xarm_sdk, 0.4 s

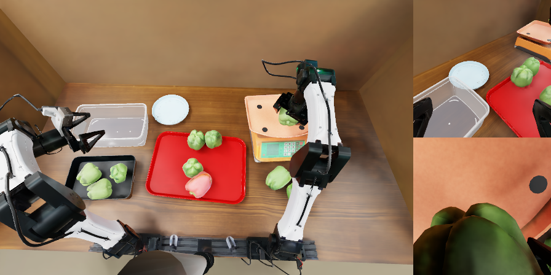R 457 -315 186, 14 -3 -99, -60 -80 -6, 79. L 338 369 289, 68 -67 -29, -70 -72 3, 93. Camera -4 -12 845, 48 2 -88, 3 -100 0
right.set_servo_cartesian([457.3, -314.7, 186.1, -176.5, -7.8, -37.2])
right.set_gripper_position(699)
left.set_servo_cartesian([337.6, 368.7, 288.9, 174.9, -73.1, -39.4])
left.set_gripper_position(824)

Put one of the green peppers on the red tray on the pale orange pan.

right.set_servo_cartesian([458.0, -319.1, 150.6, -179.8, -5.1, -39.9])
right.set_gripper_position(643)
left.set_gripper_position(835)
